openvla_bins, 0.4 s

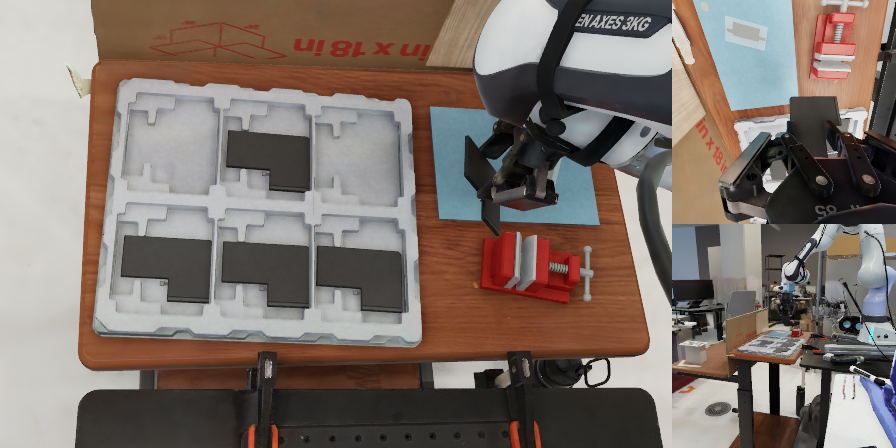R 152 -52 853, -32 37 87, -8 91 -42, 43. Camera 851, 16 -39 -91

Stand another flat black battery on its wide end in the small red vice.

161 149 125 130 78 155 9
